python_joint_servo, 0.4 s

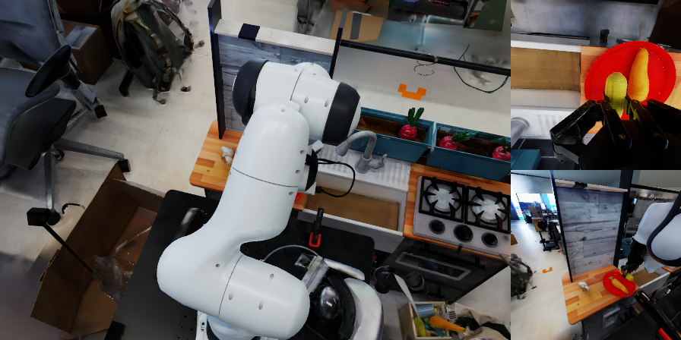R joints -4 50 0 -127 -16 188 5, 518 2 67, 17 4 -98, -12 99 2, 26. Camera -185 -96 1265, 50 15 -85, 29 -96 0
arm.servo_j([-0.068, 0.873, 0.002, -2.224, -0.275, 3.275, 0.084])
arm.gripper.move(0.026)

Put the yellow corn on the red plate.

arm.servo_j([-0.004, 1.005, -0.041, -2.123, -0.233, 3.308, 0.118])
arm.gripper.move(0.000)
